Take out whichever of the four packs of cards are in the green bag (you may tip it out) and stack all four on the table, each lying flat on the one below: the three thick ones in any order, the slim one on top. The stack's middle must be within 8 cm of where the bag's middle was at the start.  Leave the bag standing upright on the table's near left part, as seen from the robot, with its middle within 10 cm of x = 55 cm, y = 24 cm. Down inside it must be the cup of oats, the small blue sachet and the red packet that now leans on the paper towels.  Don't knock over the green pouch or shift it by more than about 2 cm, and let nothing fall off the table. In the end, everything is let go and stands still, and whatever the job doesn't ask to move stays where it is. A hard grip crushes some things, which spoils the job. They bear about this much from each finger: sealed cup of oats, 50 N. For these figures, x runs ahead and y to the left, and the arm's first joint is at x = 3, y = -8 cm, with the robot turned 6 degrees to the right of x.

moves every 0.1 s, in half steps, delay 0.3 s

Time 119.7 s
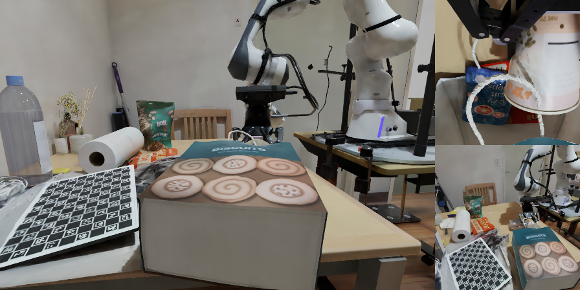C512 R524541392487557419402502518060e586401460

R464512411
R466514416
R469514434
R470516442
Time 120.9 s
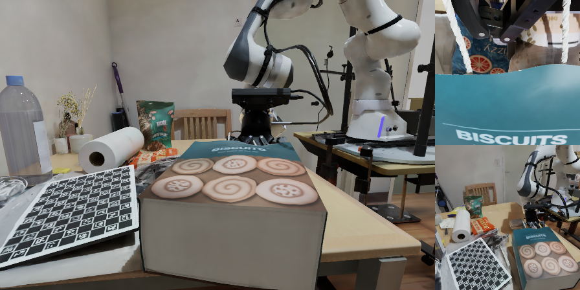C512 R519543369486557419401500516060e583408451

R478518471
R480516475
R480514481
R481512485
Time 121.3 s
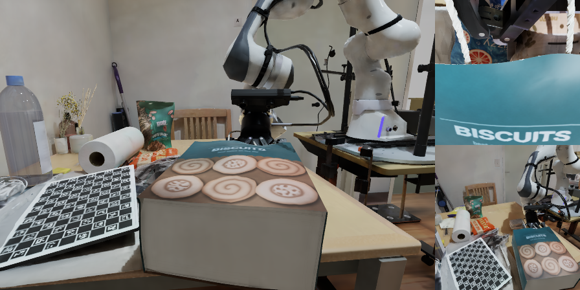C512 R519543367486557419401500516060e582409450

R481510487
R484510488
R491508490
R494506495
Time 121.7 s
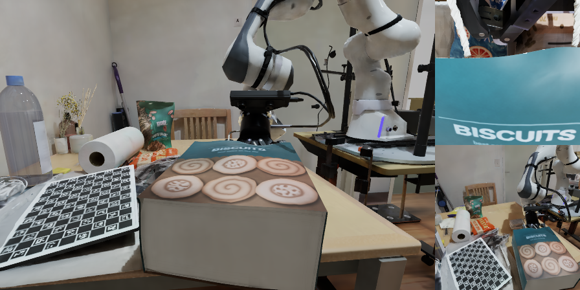C512 R518544366486557419401500516060e582410449

hold
hold
hold
R501498504
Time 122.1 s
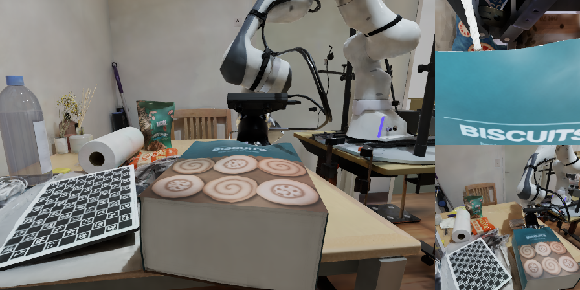C512 R516545364486556419401500517060e580412448

R501498504
R501498504
R501496504500500500517
R502496506500500500517
R508486533500500500517
R512474559500500500510
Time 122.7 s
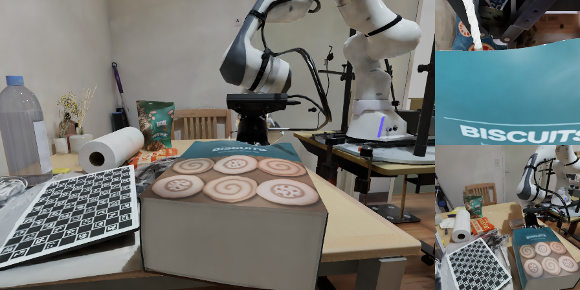C512 R516545364486556419401500517060e580413448

R518462584
R524450597
R528450583
R505452570494496500500
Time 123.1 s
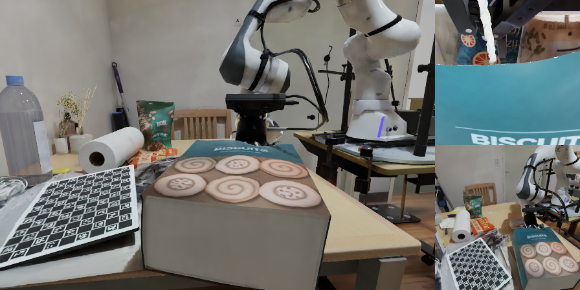C512 R515545367485557419402500518077e581411450

R482456556494498502500
R474462544494498502500
R457468530494498502500
R443474518492498502500
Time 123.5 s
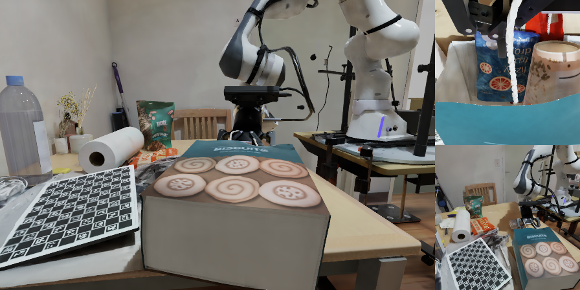C512 R513541380483558420402499520077e583406455

R434478510492500502500
R449486503492498500500
R454496502494498500500
R460502500494498500500
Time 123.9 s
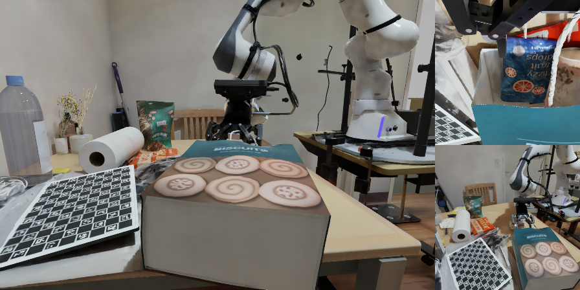C512 R505536385480557420403497522077e583405457

R462504499494498500500
R465504501494496500500
R471504501494496500500
R475504501493496498500
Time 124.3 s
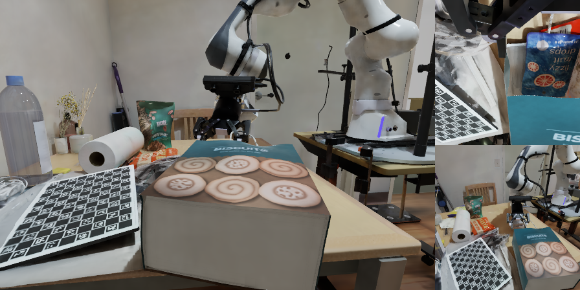C512 R498534386478556420403496524077e582407457

R479504500493496498500
R481502500493496498500
R481502500494496500500
R485502498496496499500
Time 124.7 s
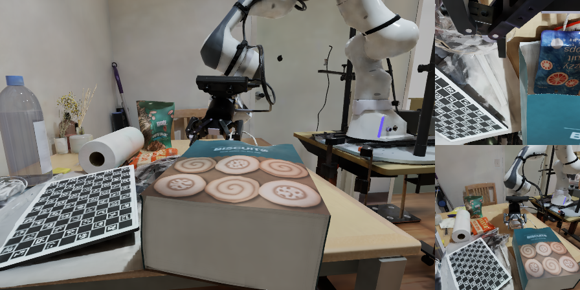C512 R493534387477555420403495525077e580408458

R491504499496494499500
R497504499496494499500
R499504498495494497500
R501504497495494497500
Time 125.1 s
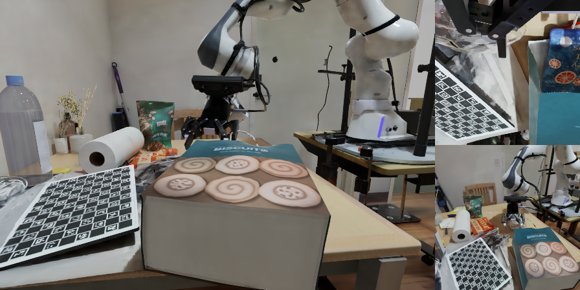C512 R490534387476555420403495526077e579410458

R501504497495494497500
R502504499
hold
hold
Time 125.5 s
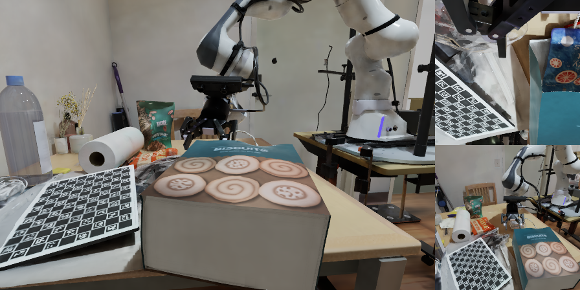C512 R490534387477555419403495525077e579410458

hold
hold
hold
hold
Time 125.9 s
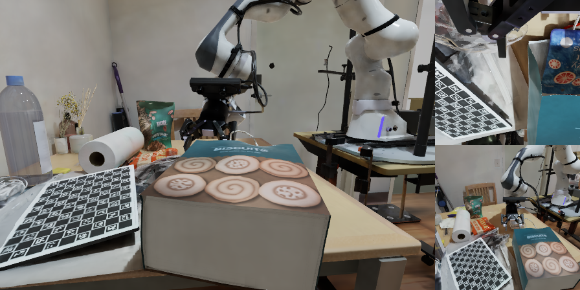C512 R490534387479553418403497523077e578411458

hold
R495504478502502506473
R491508459502502512473
R487520443502502512477
R482532441504502511486
R481538452505502509500
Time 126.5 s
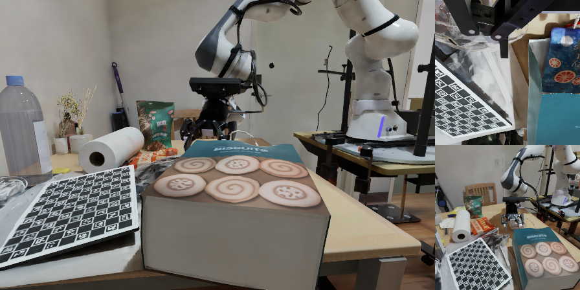C512 R490534386479553418403496523069e578412458

R478538463505504509500
R477534472504504507500
R478530477504504507500
R480524481504504507500
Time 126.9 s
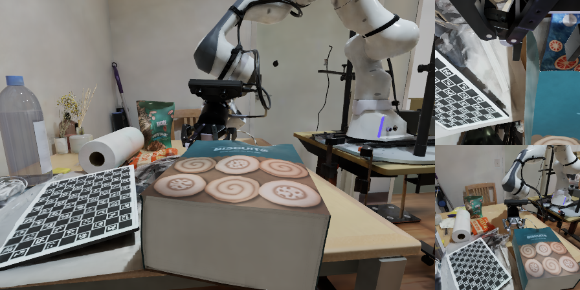C512 R489536378478552417403495522050e577415455

R482522483504504507500
R484520482504504507500
R486520481504504507500
R486520481504506507500
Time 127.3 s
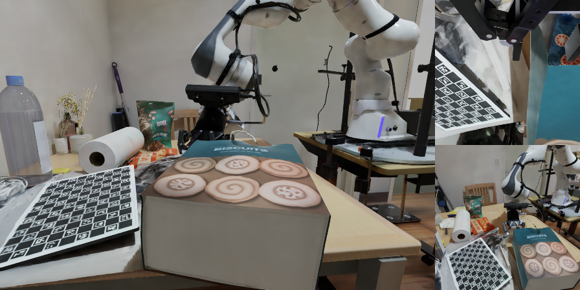C512 R488539374478552417403494522050e575418453

R488518487504506507500
R489514491506504506500
R491512497506504506500
R491510499506504506500
